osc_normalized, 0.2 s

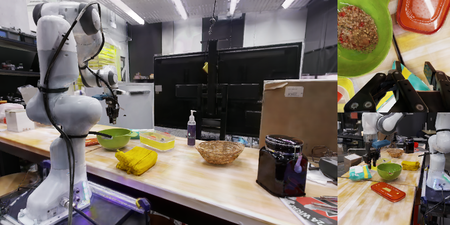R 444 205 122, 0 -1 -100, 37 93 -1, 43. Camera -396 -593 340, 89 43 -14, 43 -90 0

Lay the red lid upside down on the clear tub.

[-0.005, 0.062, -0.150, 0.001, -0.006, -0.003, 0.03]
